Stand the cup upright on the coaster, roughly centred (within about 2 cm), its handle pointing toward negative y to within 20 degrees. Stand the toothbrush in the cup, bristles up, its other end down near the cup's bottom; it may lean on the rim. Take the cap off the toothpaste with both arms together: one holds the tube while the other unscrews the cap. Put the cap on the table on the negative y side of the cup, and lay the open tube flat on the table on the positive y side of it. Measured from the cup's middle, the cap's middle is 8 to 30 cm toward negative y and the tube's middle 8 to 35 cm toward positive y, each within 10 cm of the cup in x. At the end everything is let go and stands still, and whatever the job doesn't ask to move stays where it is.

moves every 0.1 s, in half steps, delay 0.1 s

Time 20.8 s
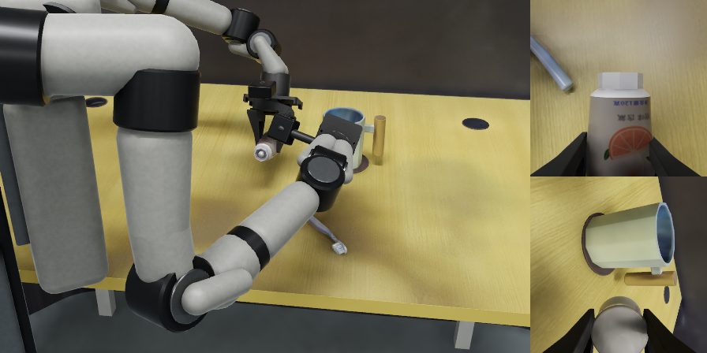C530 R533643526513545588541416536030e474627411 L502654540489585448404504527035e429574557

R563514530499542558490 L486542514510506503490
R563514530499542556490 L492542503506504503490
R563512532501542557490 L496538498
R565510532501542557490 L502530498
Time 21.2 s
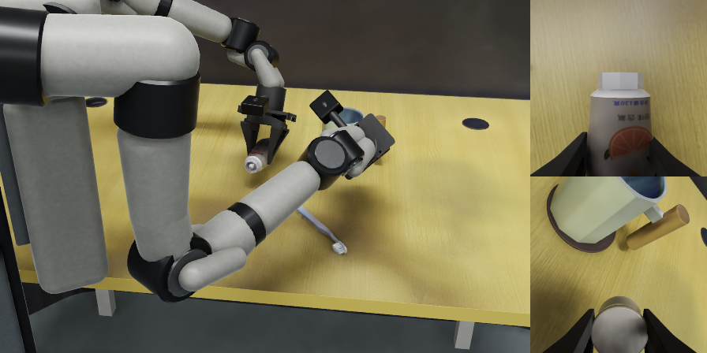C530 R547648531521554582579442518030e473628427 L498662544484588455405498531035e430576556

R564506534501542557490 L502524498
R562504536501540557490 L506518499
R560514538501538555490 L506514499
R558524537502538553490 L506514499
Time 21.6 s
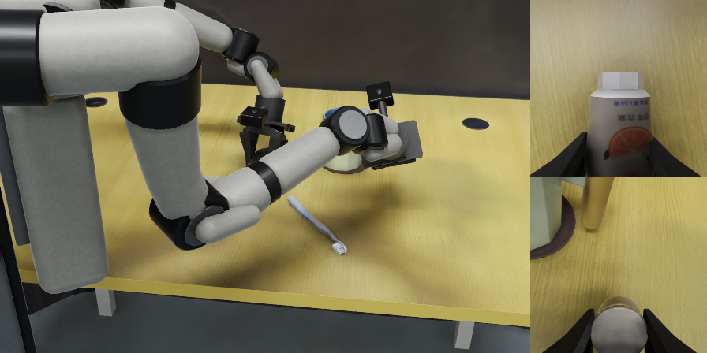C530 R560652534523563574596473493030e477623443 L498666544483588455405497532035e431579555

R535538530502524534490 L504512500
R515544526504510517490 L504512498
R502542518503502506490 L504506498
R497540506 L504502498
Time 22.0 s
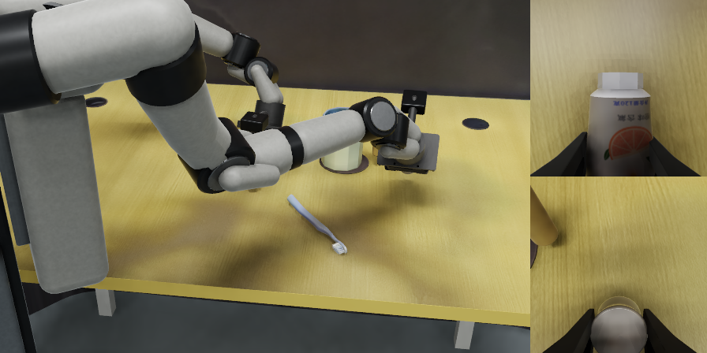C530 R569661540520568571597498474030e485610457 L498669543483588455405498532035e432581555

R498526504 L506500501
R500518504e515492490 L504500500
R500508504504500498523e513496490 L504500500500500498536
R502502502502498498523 L502500500500500498536
